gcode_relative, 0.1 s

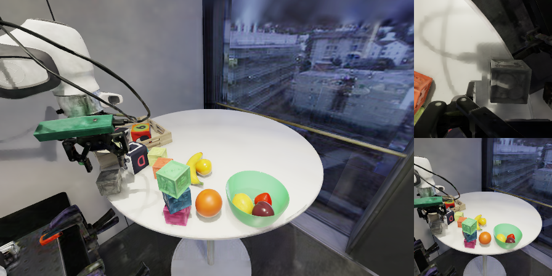R 314 61 92, 0 -2 -100, -88 48 -1, 79. Camera 255 -418 399, 60 63 -48, 72 -69 -1

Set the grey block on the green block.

G91 G1 X-0.5 Y1.4 Z-2.2 A0.0 B0.0 C0.0 S79.6
